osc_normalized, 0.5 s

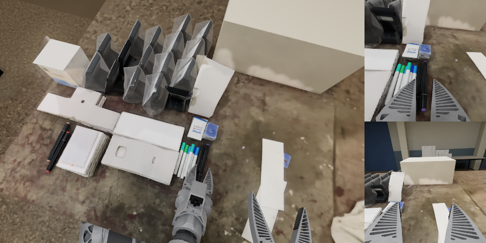R 329 -458 224, 87 -32 -37, -36 -93 -5, 119. L 435 -306 53, 67 -33 -67, -37 -92 9, 37. Camera 386 -205 710, 34 -7 -94, -8 -100 5

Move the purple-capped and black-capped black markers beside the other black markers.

[0.000, 0.000, 0.000, 0.000, 0.000, 0.000, -0.98, 0.039, -0.016, -0.126, 0.000, 0.000, 0.000, 0.30]
